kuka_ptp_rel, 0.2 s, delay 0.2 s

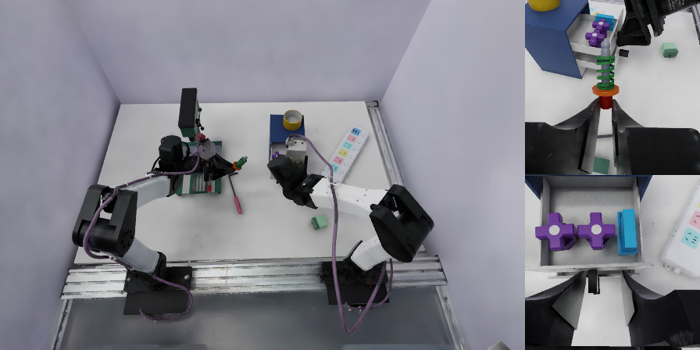R joints 45 85 46 -6 42 31, 321 -122 120, 85 -10 -52, -9 -100 4, 43. L joints -13 89 40 29 65 19, 312 78 165, 18 -97 -14, -98 -19 0, 16. Camera -184 -2 954, 51 -2 -86, -3 -100 1

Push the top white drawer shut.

R: PTP_REL {A1 -1.79, A2 2.04, A3 1.81, A4 1.15, A5 -1.61, A6 -1.35}
R: GRIP(43.1)
L: GRIP(0.0)
